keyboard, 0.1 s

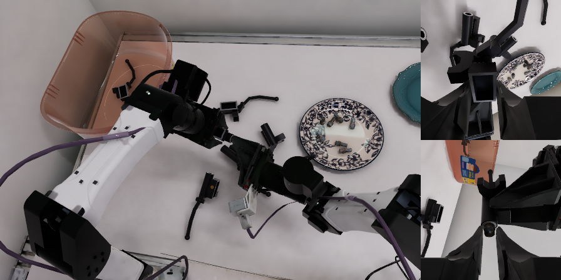R -56 706 310, -86 12 50, -18 -98 -6, 15. L -97 690 337, 15 94 29, 46 -33 83, 28. Camera 876, -15 90 42, 99 16 0

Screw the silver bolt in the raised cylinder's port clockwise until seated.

R> k9 e1 j5 x15 L> x28
